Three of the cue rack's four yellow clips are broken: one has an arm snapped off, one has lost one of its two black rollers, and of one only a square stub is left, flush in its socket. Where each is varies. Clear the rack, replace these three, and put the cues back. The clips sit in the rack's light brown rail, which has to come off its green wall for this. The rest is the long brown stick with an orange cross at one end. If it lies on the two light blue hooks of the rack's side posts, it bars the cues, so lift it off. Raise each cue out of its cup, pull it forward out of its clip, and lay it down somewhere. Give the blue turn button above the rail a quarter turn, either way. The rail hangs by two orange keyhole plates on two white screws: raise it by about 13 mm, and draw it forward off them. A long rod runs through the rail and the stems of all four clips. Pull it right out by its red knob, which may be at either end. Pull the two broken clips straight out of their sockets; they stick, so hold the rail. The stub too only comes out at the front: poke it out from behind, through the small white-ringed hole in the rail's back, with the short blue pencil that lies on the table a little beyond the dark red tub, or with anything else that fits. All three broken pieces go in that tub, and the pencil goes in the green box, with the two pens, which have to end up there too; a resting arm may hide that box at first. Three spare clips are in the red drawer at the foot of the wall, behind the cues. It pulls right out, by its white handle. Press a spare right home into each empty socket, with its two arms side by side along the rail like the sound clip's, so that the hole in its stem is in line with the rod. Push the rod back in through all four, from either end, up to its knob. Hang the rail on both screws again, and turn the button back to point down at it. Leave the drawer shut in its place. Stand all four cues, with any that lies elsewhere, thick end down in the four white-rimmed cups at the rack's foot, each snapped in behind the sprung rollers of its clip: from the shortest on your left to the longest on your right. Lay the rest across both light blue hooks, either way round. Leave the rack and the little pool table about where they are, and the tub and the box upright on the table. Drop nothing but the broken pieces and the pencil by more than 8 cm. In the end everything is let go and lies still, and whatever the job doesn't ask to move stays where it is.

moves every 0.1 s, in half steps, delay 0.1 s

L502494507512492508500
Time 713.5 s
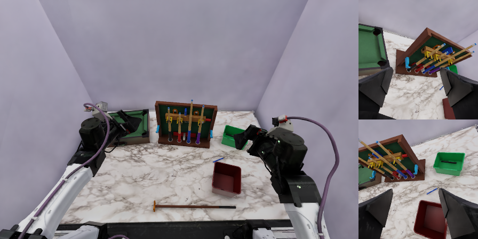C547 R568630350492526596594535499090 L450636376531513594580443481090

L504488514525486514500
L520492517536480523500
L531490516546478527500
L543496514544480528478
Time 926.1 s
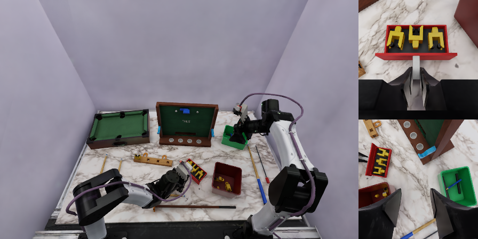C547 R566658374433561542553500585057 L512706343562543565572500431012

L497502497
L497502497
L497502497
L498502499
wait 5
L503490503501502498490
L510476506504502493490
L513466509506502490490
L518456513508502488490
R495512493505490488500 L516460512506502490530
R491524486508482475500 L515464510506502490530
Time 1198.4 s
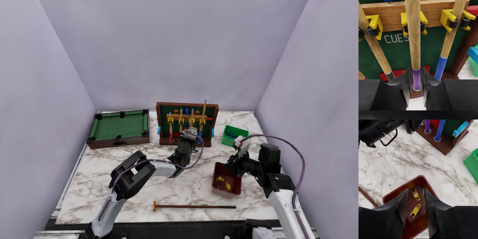C547 R554668343440547565574501567031 L519680396522495597598501478014

L502480501
L502480501
L502480501
L502482501
L502488501
L500496500
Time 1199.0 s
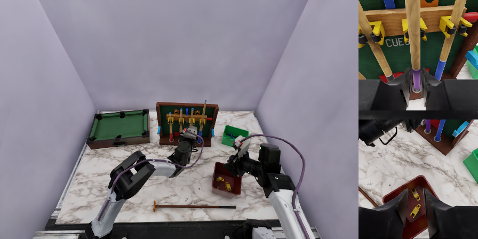C547 R554668343440547565574501567031 L519677396522494597598500478014

hold
L498506499
L498506499
L500506500
L500506500
L501506498
L501506498
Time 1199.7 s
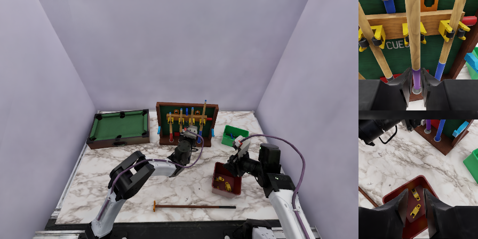C547 R554668343440547565574501567031 L519676396522494597598501478014

L501504498
L501504498
L500504500
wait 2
L500510500
L500516500497500503490
L500522500
L502528501
L502532501496500505490
L502538501495500506490
L502538501495500506490
L502538501495500506490
L502536501496500505490
L502536501496500505490
L502536501496500505490
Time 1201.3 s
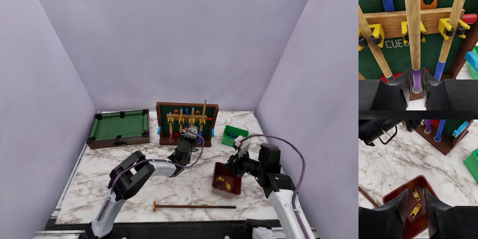C547 R554668343440547565574501567031 L519677396522494597598501478014

L502530501
L500516500
hold
hold
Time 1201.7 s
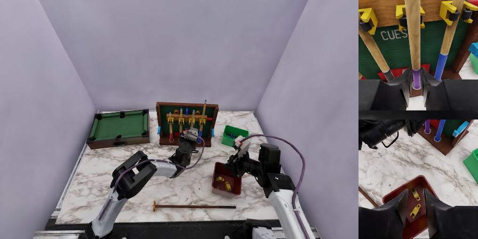C547 R554668343440547565574501567031 L519682396522497597597503478014

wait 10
L499516502490500502490
L497532503480500504490
L499534504479500506490
L499530507476500506490
L495530509473500506490
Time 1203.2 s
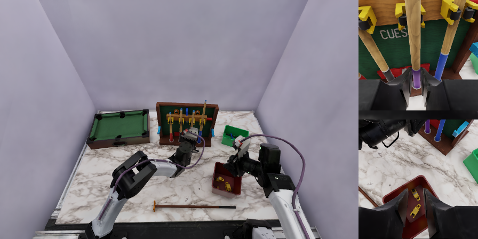C547 R554668343440547565574501567031 L519682396522499598598503478014

L495530509471502506490
L496530507469502505490
L499512510477504501490
L501494517484504500490
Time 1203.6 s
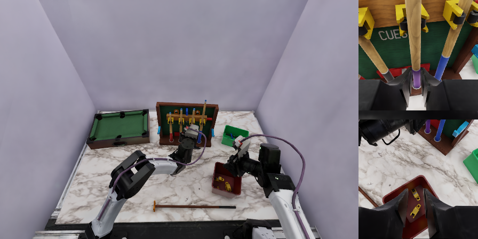C547 R554668343440547565574501567031 L519682397520505598598502480014

L500494516489504498490
L498494514490504496490
L498494511493504496490
L498494511493504496490
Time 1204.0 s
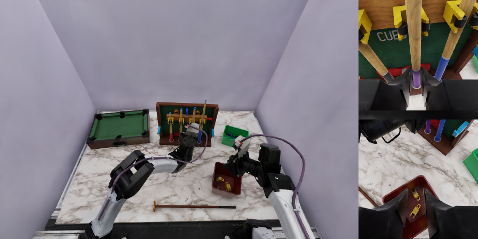C547 R554668343440547565574501567031 L520682398520508598598503480014

L499494510493504496490
L498494511493504496490
L499494510494504495490
L498494509494504495490
